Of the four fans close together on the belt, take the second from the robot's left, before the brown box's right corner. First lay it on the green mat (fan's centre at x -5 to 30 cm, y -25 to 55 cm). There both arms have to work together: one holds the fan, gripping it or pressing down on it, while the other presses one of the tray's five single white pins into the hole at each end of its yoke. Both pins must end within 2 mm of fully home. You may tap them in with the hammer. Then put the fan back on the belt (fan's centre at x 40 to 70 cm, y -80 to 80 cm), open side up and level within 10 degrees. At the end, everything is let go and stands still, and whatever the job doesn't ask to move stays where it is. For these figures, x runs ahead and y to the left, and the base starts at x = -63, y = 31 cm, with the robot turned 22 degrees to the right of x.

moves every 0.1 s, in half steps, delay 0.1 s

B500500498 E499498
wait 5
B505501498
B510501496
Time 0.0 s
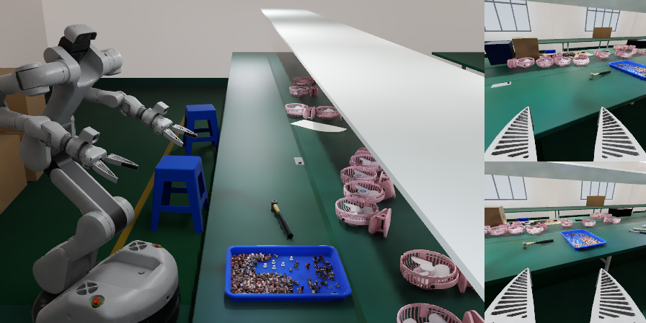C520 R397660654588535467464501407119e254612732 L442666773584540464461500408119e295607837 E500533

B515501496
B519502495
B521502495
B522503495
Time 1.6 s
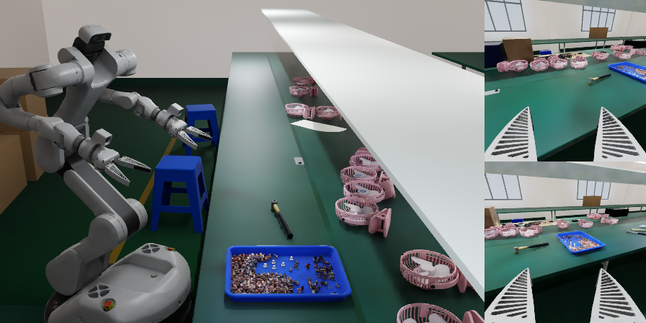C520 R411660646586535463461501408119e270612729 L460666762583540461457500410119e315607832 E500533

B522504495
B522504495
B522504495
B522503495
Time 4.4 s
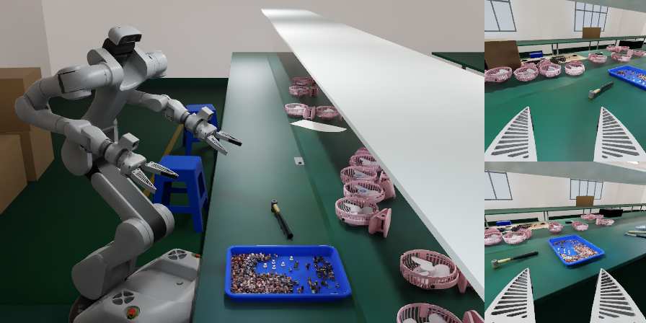C520 R437660630584535458455501411119e302612722 L494666743580540455451500413119e354607822 E500533

B522503496
B522503495
B522503495
B522503495
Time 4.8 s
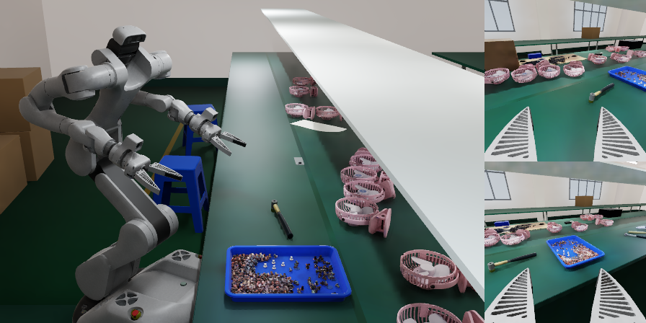C520 R440660627583535457454501411119e306612721 L498666740580540455450500413119e359607821 E500533

B522503495
B522503495
B522503495
B522502495
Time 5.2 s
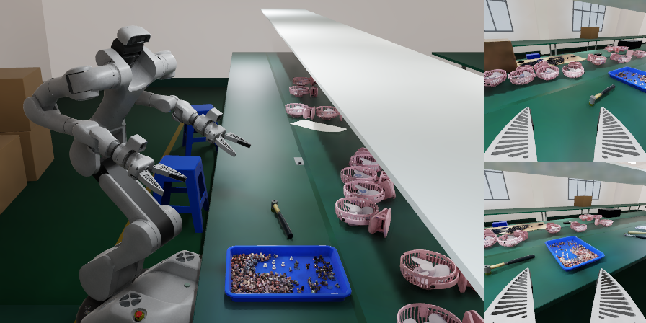C520 R444660625583535456453501412119e311612720 L503666737579540454450500414119e365607819 E500533

B522502495
B522502495
B522502495
B522502496
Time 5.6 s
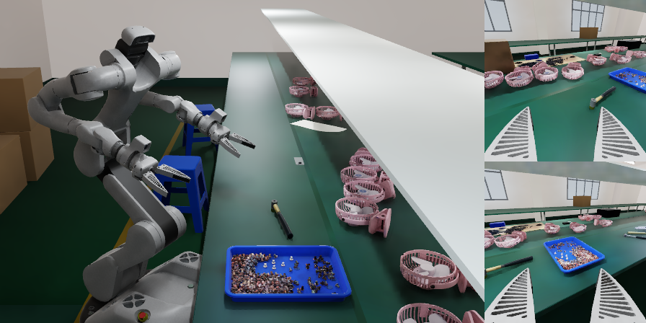C520 R447660623582535455452501412119e315612719 L508666734579540453449500414119e370607817 E500533

B522502496
B522501495
B522501495
B522501495
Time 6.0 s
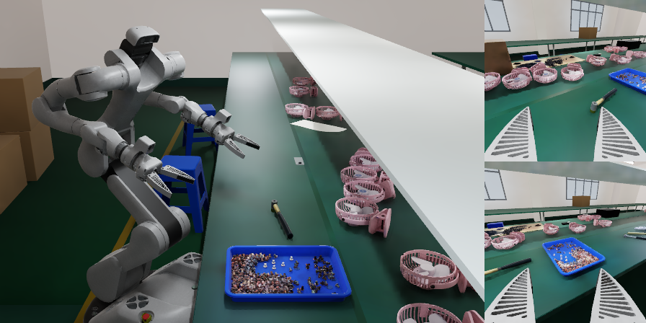C520 R451660620582535454451501413119e320612718 L512666731578540452448500415119e376607816 E500533

B522501495
B522501495
B522501495
B522501495
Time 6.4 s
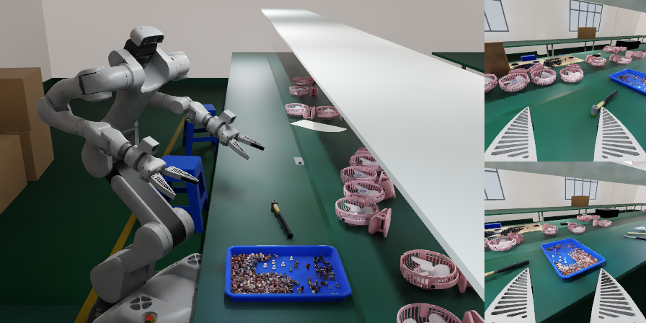C520 R455660618582535454450501413119e324612717 L517666728578540452447500415119e381607814 E500533

B522500495
B522500495
B522500495
B522501495
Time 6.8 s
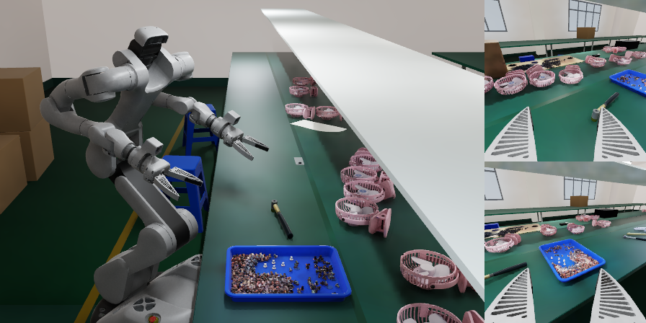C520 R458660615581535453450501414119e329612715 L521666724577540451446500416119e386607812 E500533

B522501495
B523501495
B523501495
B523501495
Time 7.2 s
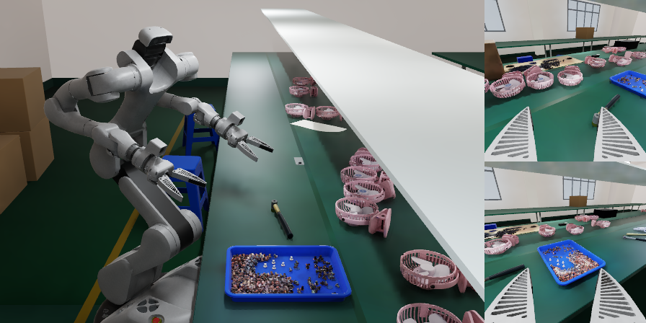C520 R461660612581535452449501414119e333612714 L526666721577540450445500416119e392607810 E500533

B522500496
B522500496
B522500495
B522501495
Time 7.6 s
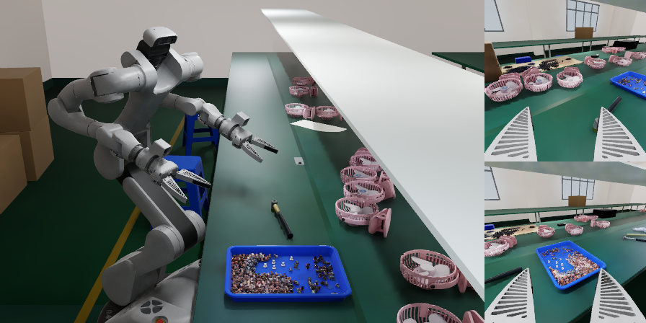C520 R465660610580535451448501415119e338612712 L530666718576540449445500417119e397607808 E500533

B522501495
B522501495
B522501495
B522501495
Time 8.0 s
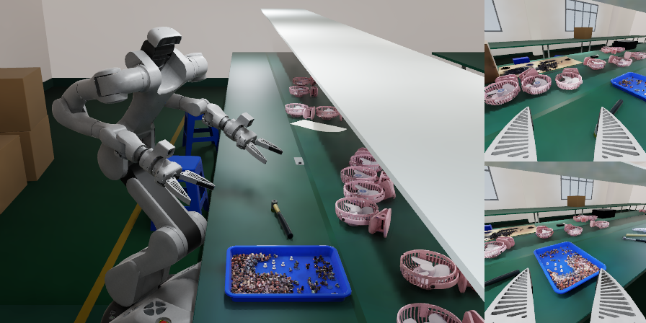C520 R468660607580535451447501415119e341612711 L534666715576540449444500417119e402607806 E500533

B523501495
B523501495
B523500495
B522500495
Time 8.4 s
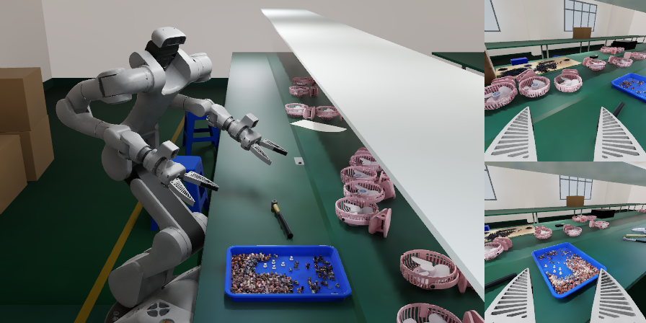C520 R472660604579535450446501416119e346612709 L539666711575540448443500418119e407607804 E500533

B517500497
B512500498
B508500499
hold
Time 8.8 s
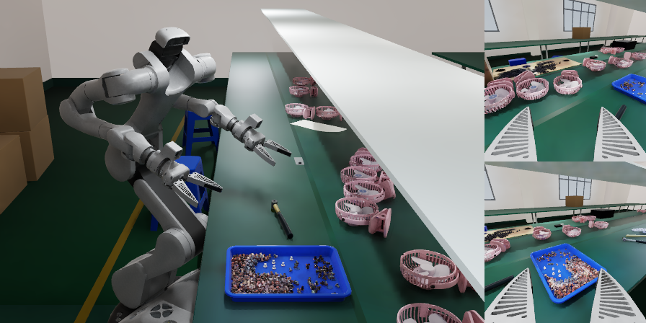C520 R474660602579535449446501416119e349612708 L542666709575540447443500418119e411607802 E500533

hold
hold
hold
hold
R507506495501498502495 L518504509500500500460
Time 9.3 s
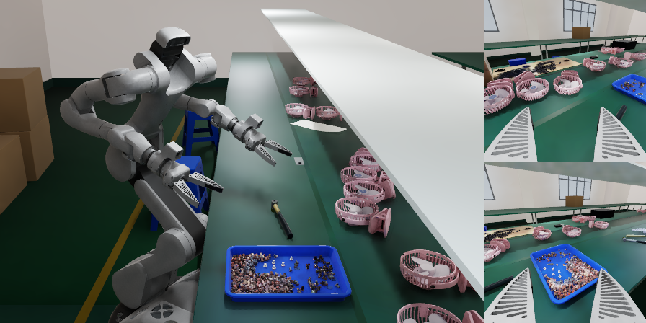C520 R474660602579535449446501416119e350614707 L543666708575540447443500418119e412608802 E500533

R515512490502494506495 L535508519501502502460
R524514488502490506492 L550514526501502502460
R528514488502490506492 L559514529501502502460
R526514489502492506492 L556512525499502503460
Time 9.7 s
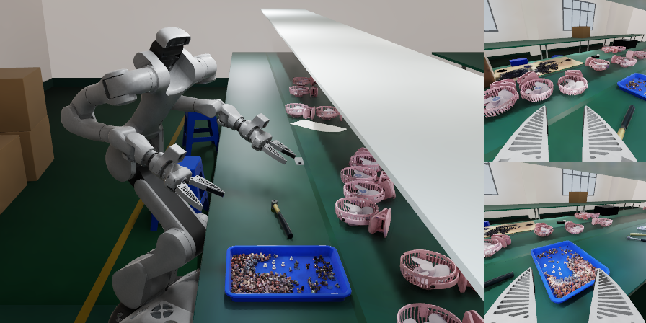C520 R477663600579539453449499414109e351620703 L550667713575541447442501419054e415613802 E500533

R530514487502490506492 L556512525498502501475
R531516486501488509492 L561514528500502500489
R534520482502488510492 L564514529501504502500
R525512487502490506492 L543508516
